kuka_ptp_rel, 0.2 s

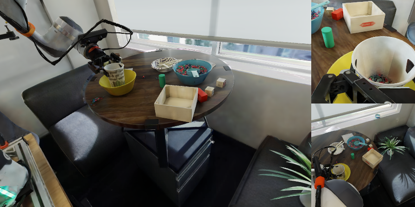R joints 27 21 1 -116 -57 93 -41, 523 24 104, 7 -91 -42, -100 -9 3, 79. Camera 214 -579 393, 52 60 -61, 69 -71 -12

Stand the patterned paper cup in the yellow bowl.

PTP_REL {A1 0.04, A2 0.26, A3 0.01, A4 -0.47, A5 -0.17, A6 0.26, A7 0.83}
GRIP(78.8)
